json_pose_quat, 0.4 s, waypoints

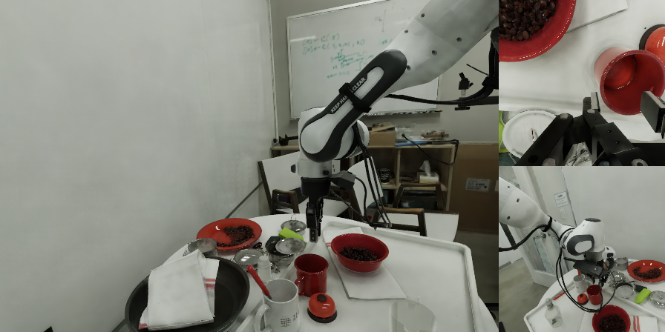R 643 -62 148, -3 14 -99, -19 97 14, 42. Camera 388 575 527, 57 -79 -24, -82 -57 -8
{"arm": {"position": [0.643, -0.062, 0.148], "rotation": [0.011, 0.097, -0.993, -0.070], "gripper": 0.042}}

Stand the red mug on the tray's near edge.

{"arm": {"position": [0.647, -0.070, 0.135], "rotation": [0.010, 0.079, -0.993, -0.088]}}
